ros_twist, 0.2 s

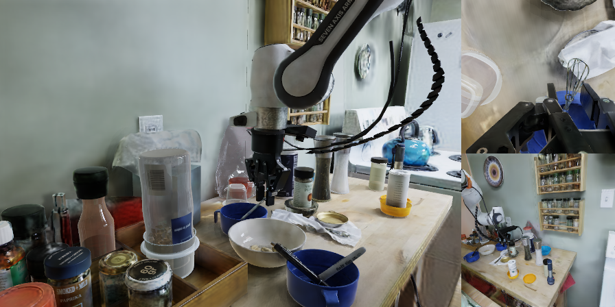R 518 169 63, 0 0 -100, -97 23 0, 32. Camera 104 736 306, 67 -72 -19, -73 -68 1

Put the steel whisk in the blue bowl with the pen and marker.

twist: {linear: {x: 0.000, y: 0.000, z: 0.000}, angular: {x: 0.00, y: 0.00, z: 0.00}}
gripper: {position: 0.000}
